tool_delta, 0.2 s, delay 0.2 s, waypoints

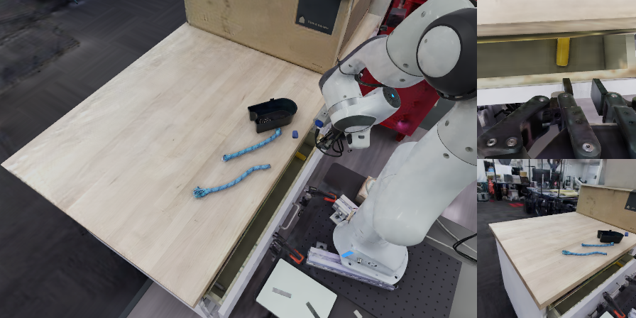R 304 863 671, -29 92 26, 60 -4 80, 26. Camera 841, 0 82 57, 100 0 0

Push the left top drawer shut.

R454525540507508493499
